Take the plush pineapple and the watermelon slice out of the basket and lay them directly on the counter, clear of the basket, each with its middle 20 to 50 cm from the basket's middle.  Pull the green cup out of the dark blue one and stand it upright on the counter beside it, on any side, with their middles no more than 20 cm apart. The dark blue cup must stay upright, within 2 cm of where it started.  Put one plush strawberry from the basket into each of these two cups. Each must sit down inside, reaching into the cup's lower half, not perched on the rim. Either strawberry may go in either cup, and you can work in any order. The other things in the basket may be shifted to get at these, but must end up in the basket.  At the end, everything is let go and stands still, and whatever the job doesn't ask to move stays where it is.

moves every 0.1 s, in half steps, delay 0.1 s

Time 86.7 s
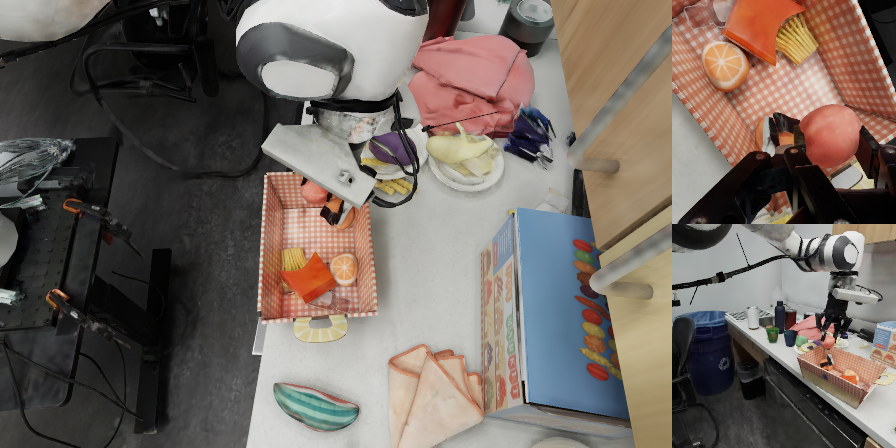C563 R499647345479598501414482548041e395565339

R521490569500524487490
R520490571500524487490
R521490574500526487490
R525490583500528487490
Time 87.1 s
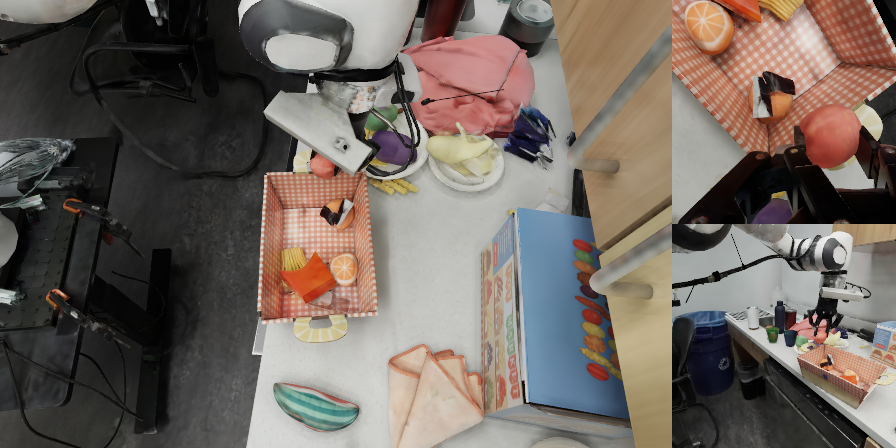C563 R503646356485599503418485556041e394565343

R520490566499524488490
R522492572500524487490
R526492576500526487490
R530492585503528486490
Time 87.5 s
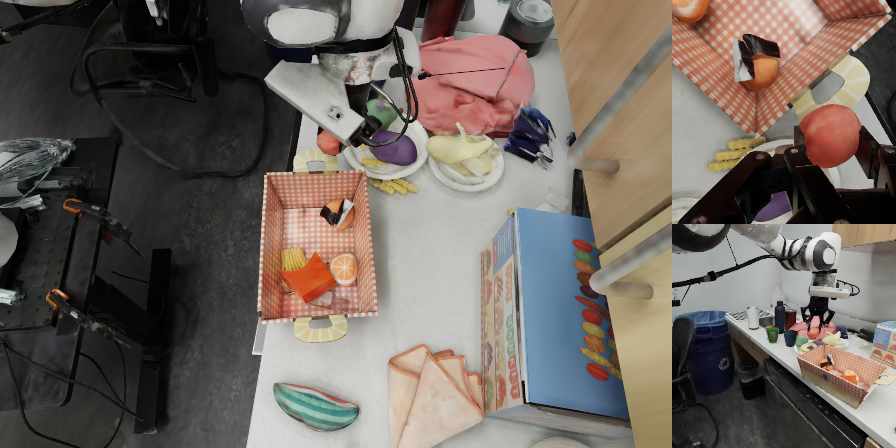C563 R505645368489599505423489563040e394565346

R525494569502522487490
R528496573502522487490
R533498575502524487490
R537498586503528486490
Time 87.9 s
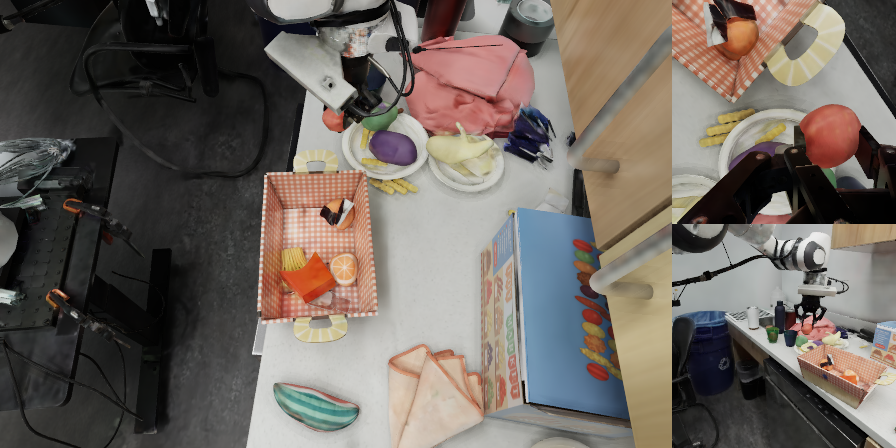C563 R507644379495600506429492570040e394565350

R533500571502524487490
R535500576502524487490
R537498577502526487490
R541498586503528486490
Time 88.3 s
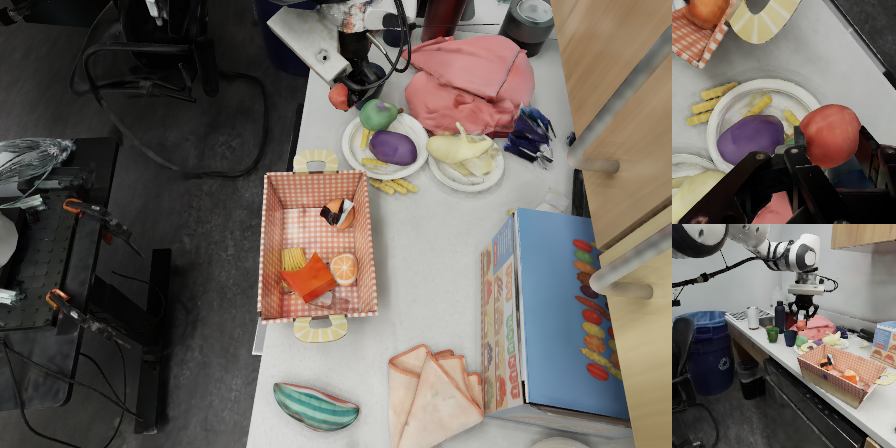C563 R510643391500600508435494576040e394567354

R537500568502522487490
R538500571500522487490
R541498573500526487490
R545498579499528484490
